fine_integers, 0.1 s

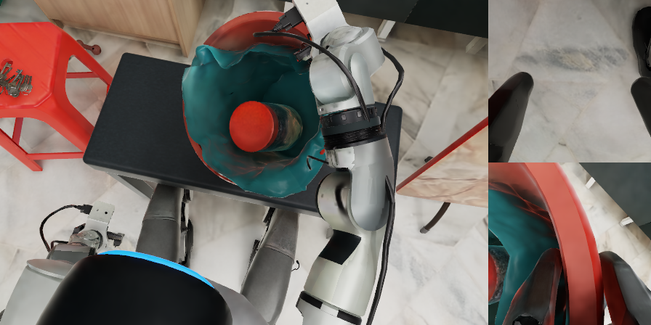R 460 -72 365, 60 23 -76, 66 -68 31, 24. L 89 323 -75, 25 21 -95, 3 -98 -21, 73. Camera 85 -55 845, 29 8 -95, 27 -96 0
46014,-7227,36496,26328,12301,10662,2436,8925,32310,-7488,-29066,2,-3760,7300

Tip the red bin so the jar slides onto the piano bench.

46970,-6292,39229,24158,12781,11487,0,8929,32319,-7485,-29063,-2,-3762,7300
